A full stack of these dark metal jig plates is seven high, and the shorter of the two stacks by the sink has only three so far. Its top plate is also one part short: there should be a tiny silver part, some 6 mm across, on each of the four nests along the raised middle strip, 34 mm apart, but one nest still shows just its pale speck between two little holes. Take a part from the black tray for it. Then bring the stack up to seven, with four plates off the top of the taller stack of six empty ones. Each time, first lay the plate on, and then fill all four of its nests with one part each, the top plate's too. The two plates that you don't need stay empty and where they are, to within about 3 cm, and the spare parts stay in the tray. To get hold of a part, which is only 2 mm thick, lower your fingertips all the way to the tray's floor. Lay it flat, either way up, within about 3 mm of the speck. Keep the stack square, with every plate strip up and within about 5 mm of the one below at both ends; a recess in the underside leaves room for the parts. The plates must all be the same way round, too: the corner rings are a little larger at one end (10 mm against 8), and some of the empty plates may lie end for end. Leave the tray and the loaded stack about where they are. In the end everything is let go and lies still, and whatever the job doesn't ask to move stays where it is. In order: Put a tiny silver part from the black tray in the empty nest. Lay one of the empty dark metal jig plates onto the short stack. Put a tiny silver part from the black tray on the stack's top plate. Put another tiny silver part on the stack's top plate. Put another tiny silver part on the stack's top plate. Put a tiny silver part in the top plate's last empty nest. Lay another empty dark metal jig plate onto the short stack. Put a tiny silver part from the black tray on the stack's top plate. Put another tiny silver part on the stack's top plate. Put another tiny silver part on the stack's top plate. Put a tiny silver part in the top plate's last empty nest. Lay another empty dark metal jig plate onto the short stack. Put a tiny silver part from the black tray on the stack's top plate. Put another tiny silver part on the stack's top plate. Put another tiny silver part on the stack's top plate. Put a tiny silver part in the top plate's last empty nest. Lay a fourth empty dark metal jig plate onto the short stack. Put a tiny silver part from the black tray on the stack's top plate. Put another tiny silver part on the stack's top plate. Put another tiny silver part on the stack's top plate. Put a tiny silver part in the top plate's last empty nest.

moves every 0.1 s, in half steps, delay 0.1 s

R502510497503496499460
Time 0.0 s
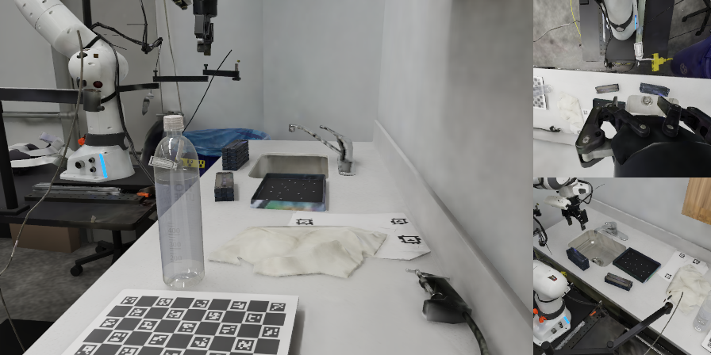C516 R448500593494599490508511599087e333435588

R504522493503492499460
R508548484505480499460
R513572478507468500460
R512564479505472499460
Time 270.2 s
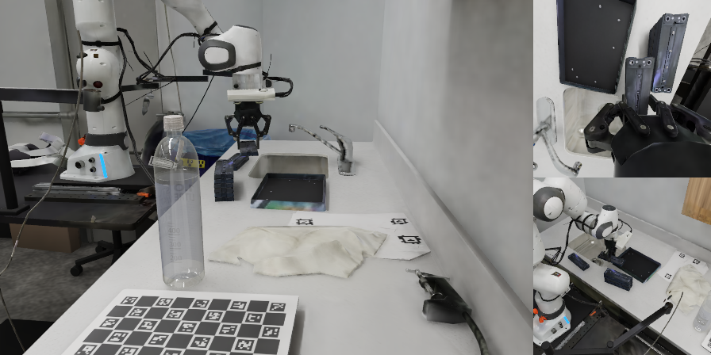C516 R483568569500600500400500493054e392428580

R497502501
hold
hold
hold
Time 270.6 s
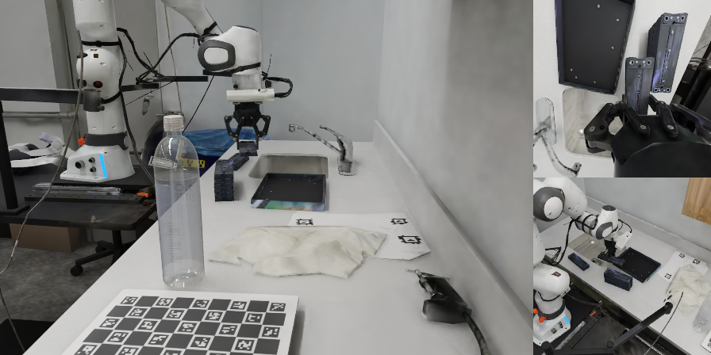C516 R482568569500600500400500493054e392428580

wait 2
R493500491
R487502483
R472504462
R461504444
R453504430
R450502424
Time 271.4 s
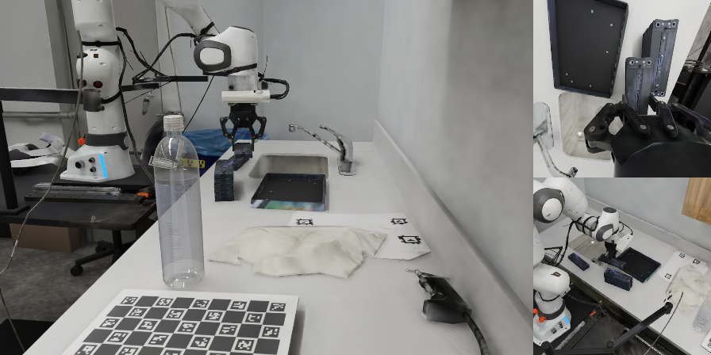C516 R479568566499600500400499494054e391427579

R450502424
R457502432500496496490
R466500444500496496490
R474504454500494496490
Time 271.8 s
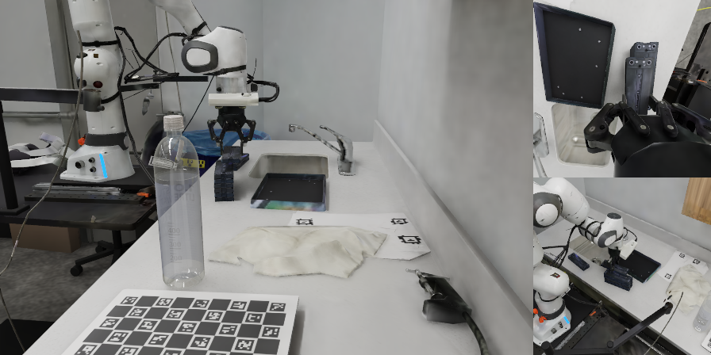C516 R470569554498600500400498495054e386426576

R481508461500494496490
R486512466500494496490
R491510472499496495490
R496514476499496495490
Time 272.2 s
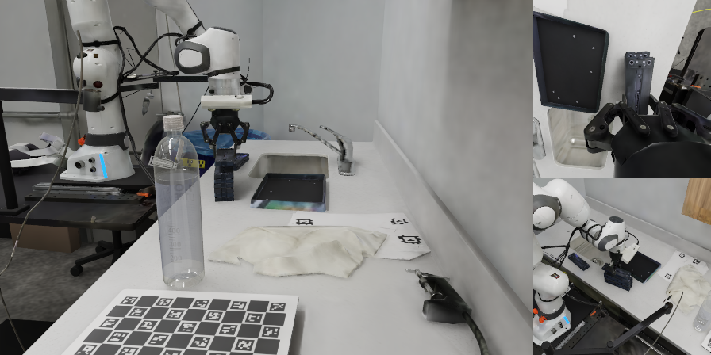C516 R467570550498600501400498495054e384426575

R501516479499496495490
R502520480
R504518481
R506518483
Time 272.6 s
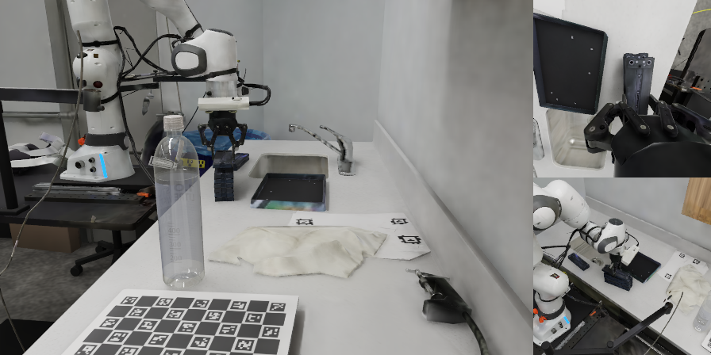C516 R465571549499600501400499494054e384426574

R508516484
R508516484
R509516485
R509516485
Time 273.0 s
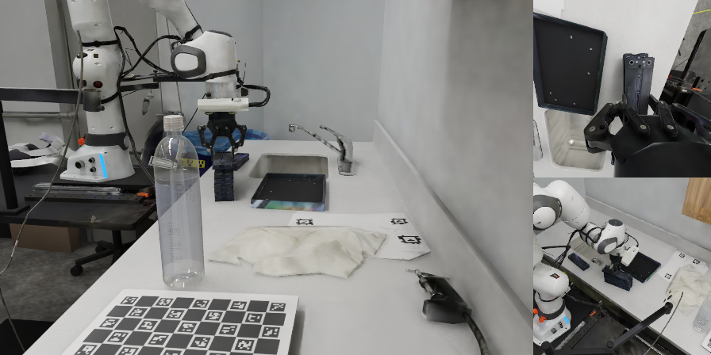C516 R465572549499600500400499494054e384426574

R509516485
R509516485
R508516486
R508514486
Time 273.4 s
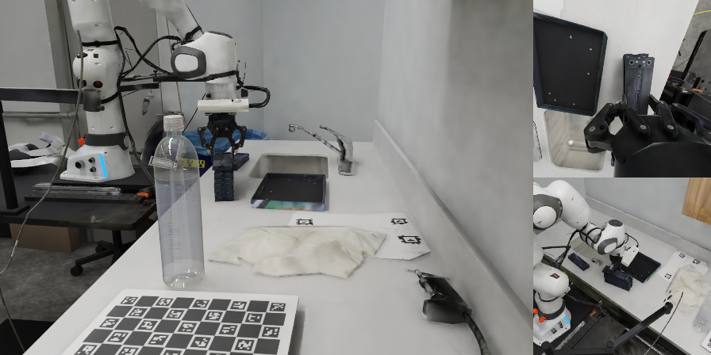C516 R465573549499600500400499494054e385426574

R510514487
R510512487
R510512487
R507512488
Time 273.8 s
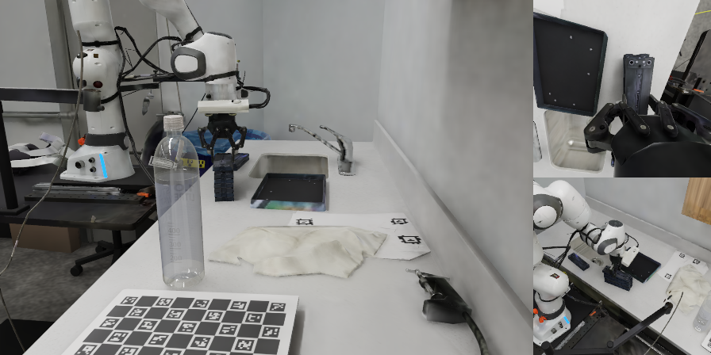C516 R465573549500600500400500493054e386427574

R506508490
R506504494
R507500497
R507500497
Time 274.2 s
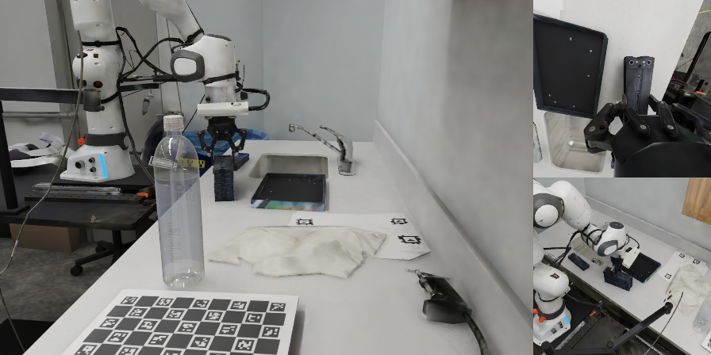C516 R465575547500600500400500493054e388427575

R505500499
hold
hold
hold
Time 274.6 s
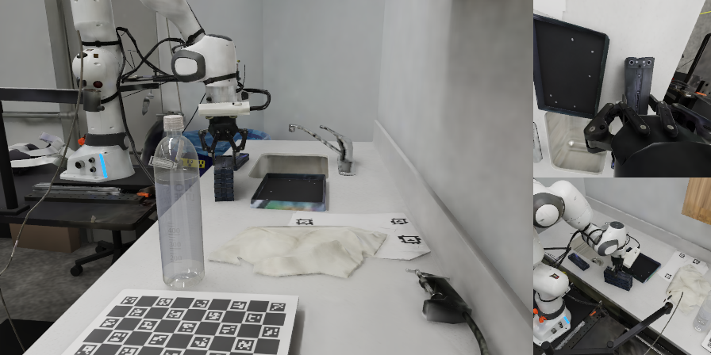C516 R466575547500600500400500493054e388427575

hold
hold
R499500502502500501516
R499500502502500501516
R499500502501500503516
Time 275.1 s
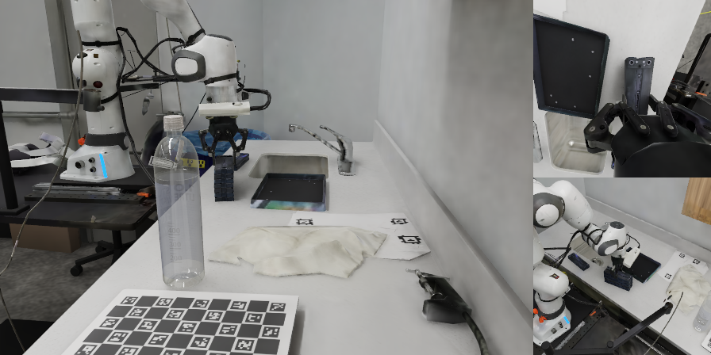C516 R466575547500600500400501493056e388427575

R497500501499500502511
R495500501
R495500501
R495500501
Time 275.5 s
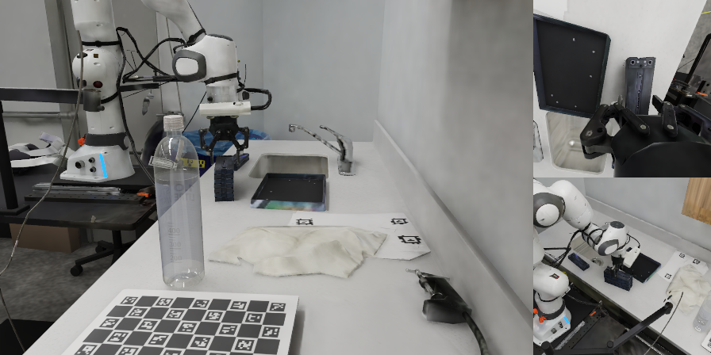C516 R467575547500600500400501493070e389427575

R495500501
R495500501
R495500501
R496500500
hold
R497488501
R497476501
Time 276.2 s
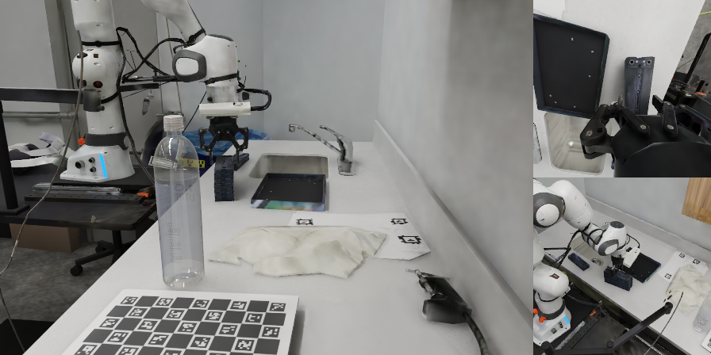C516 R466575547500600500400500493070e389427575

R504448500
R513422498
R524422496502510497460
R531434495503518495460
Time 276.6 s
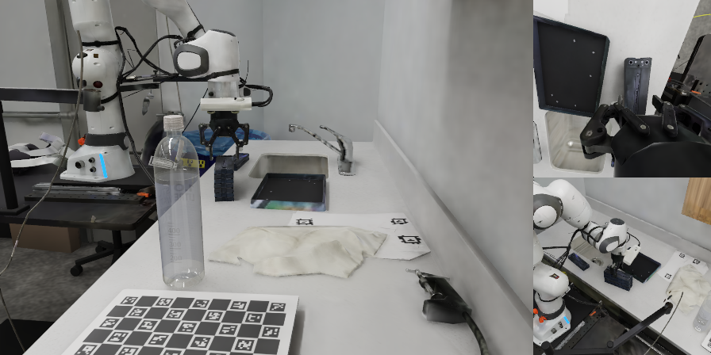C516 R467570547498600499400498493068e385426574

R539462493502532497460
R545484492501540498460
R556508492503546499469
R566524491502550501479
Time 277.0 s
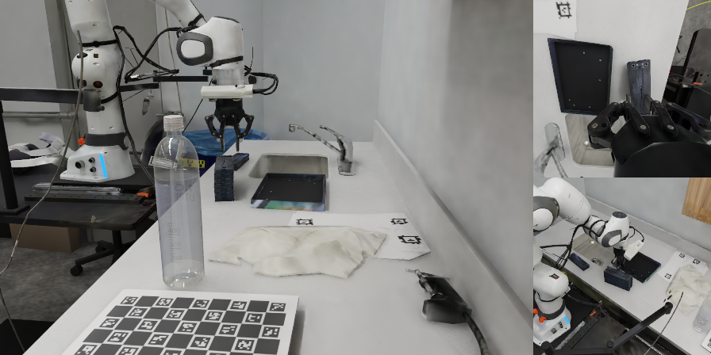C516 R472563546500600499400500508034e383426574

R575540487502552501489
R584550485502552501500
R591560485503550499500
R599566482501550498500
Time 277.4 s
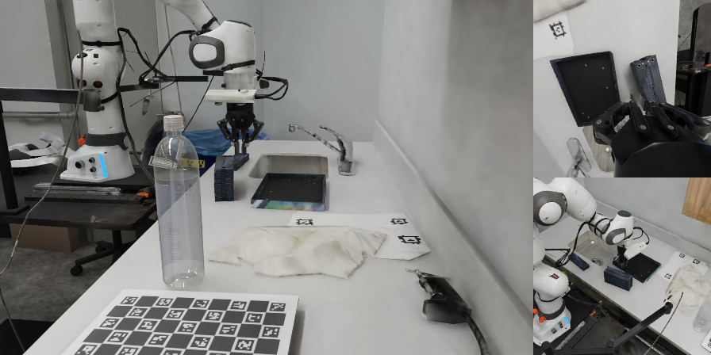C516 R479567544499600500406499533017e393428575

R600570481499550497500
R597572481498552496500
R587572482498552496500
R578568484499552495500
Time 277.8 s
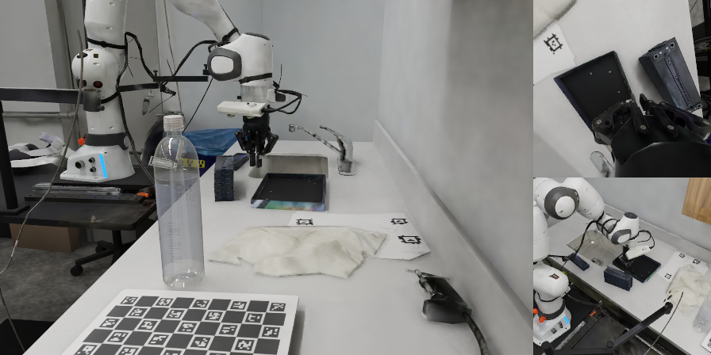C516 R490575542498600500417498555017e408434577

R559550487499538495500
R547546488499524495500
R537542492500514493500
R534540495500508493500
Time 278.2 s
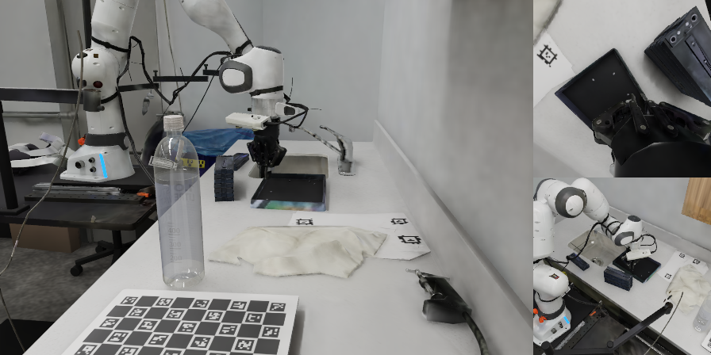C516 R496583541497600500428498569017e418439578

R531536495501506494500
R527534493501504494500
R526530492500504493500
R521524492500502493500
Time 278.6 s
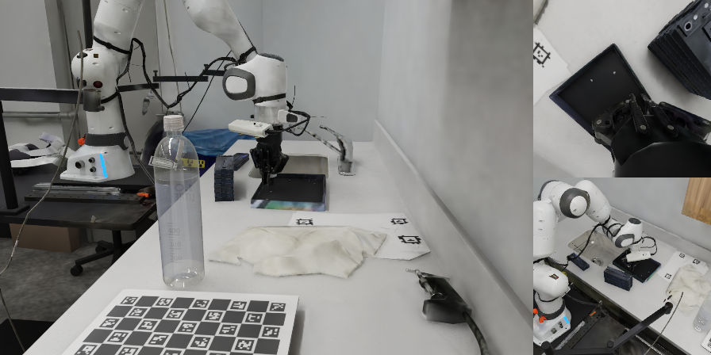C516 R497588541497600500429497571017e422442578

R520518493500502493500
R519514495500502493500
R519510495501502491500
R519510495501502491500
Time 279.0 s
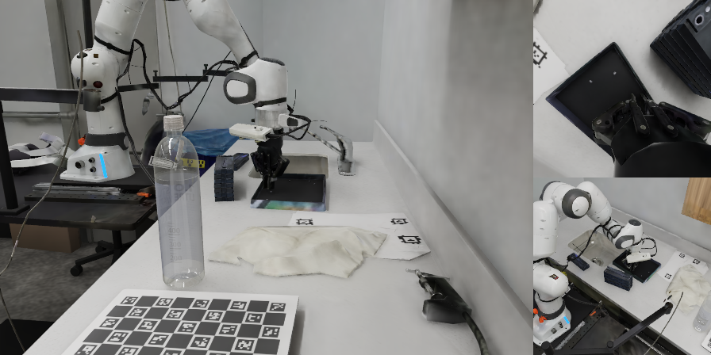C516 R498590541497600500430498571017e424443578

R517510494500500493500
R517510494500500493500
R517510494500500493500
R517508494500500493500
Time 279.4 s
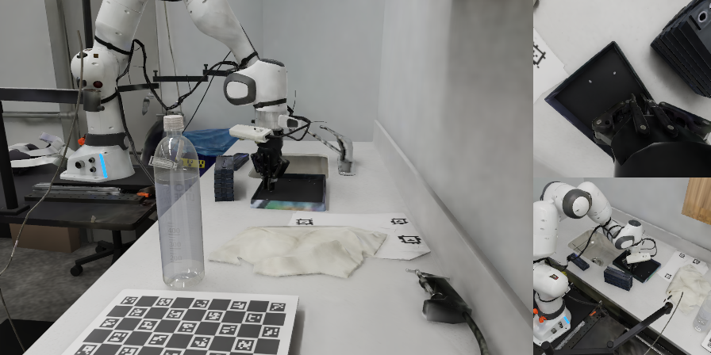C516 R498591541497600500430498571017e424444577

R517508494501500494500
R517508494501500494500
R517508494501500494500
R516508493500500493500
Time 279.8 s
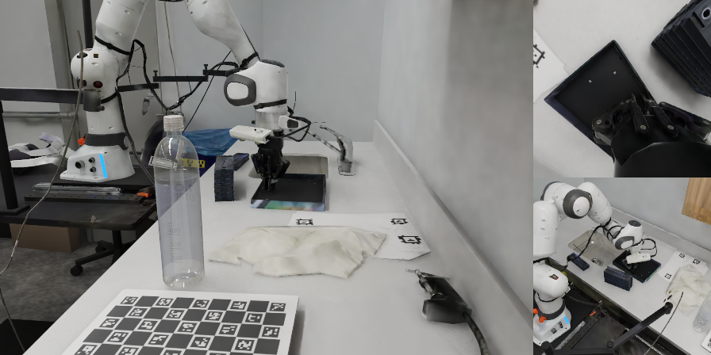C516 R498591541497600500430498572017e425444577

R510508495
R504506498
hold
R500504500
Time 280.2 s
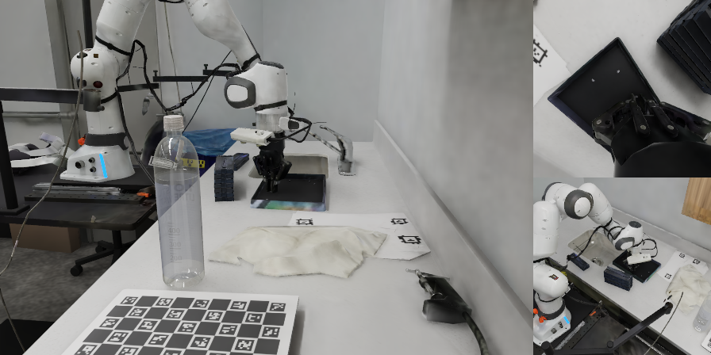C516 R500592540500600500430500572017e426445577

hold
hold
hold
R497504501
